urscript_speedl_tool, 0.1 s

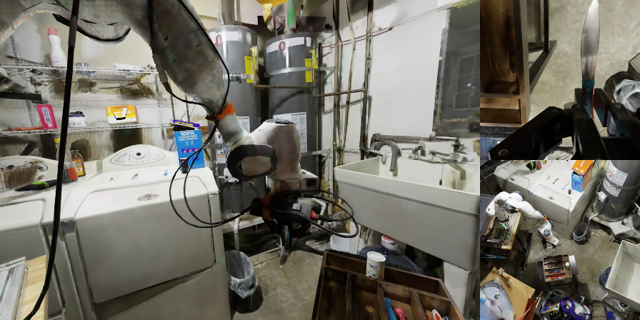R 116 328 499, 8 98 17, -90 0 44, 13. Camera 244, -1 17 99, 100 6 0

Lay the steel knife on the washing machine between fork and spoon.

speedl(in_tool([-0.077, 0.244, -0.089, -0.06, -0.08, -0.18]), a=5)
rq_move(255)
